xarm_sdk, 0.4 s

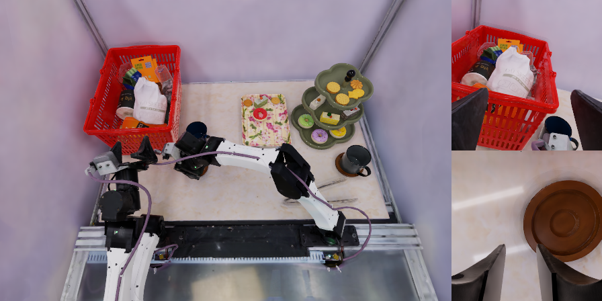R 231 192 75, 13 55 -83, 97 -23 0, 33. L 206 323 345, 94 15 31, 7 -97 25, 86. Camera -170 27 954, 49 3 -87, 0 -100 -4
right.set_servo_cartesian([231.0, 192.1, 75.2, -179.8, -34.1, 76.4])
right.set_gripper_position(326)
left.set_servo_cartesian([206.1, 323.2, 345.3, 38.3, -66.6, 148.4])
left.set_gripper_position(850)

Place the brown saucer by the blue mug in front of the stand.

right.set_servo_cartesian([239.1, 204.7, 27.5, -179.9, -34.5, 79.9])
right.set_gripper_position(332)
left.set_servo_cartesian([206.0, 323.5, 345.5, 38.2, -66.5, 148.6])
